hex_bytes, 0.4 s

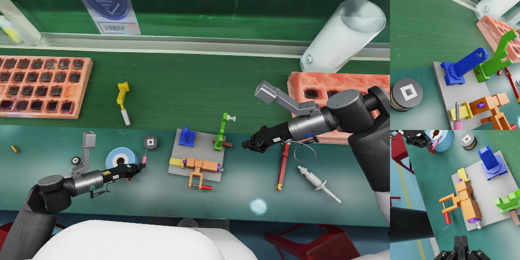R 147 576 155, -66 74 -10, 42 47 78, 0. L -192 733 121, 75 55 37, 66 -64 -39, 11. Camera 841, 0 94 33, 100 0 0

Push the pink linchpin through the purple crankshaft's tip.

800800800800800800FFF6F4A70B3D61D70659DFFF
